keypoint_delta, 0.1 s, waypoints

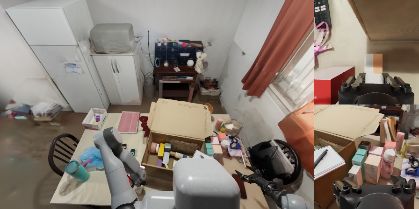R 542 967 336, -26 60 76, 95 2 32, 89. L -151 1229 315, -5 99 11, 97 8 -22, 36. Camera 1271, -1 72 70, 100 2 0

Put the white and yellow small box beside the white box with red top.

L500513500464497510533502493
